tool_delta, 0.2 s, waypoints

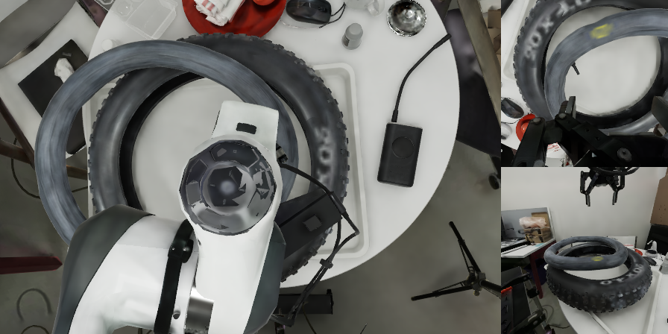R -73 654 43, -8 99 7, -82 -3 -57, 83. Camera 1045, -9 99 9, 100 9 0

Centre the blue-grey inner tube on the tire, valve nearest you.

R434485531502502488500
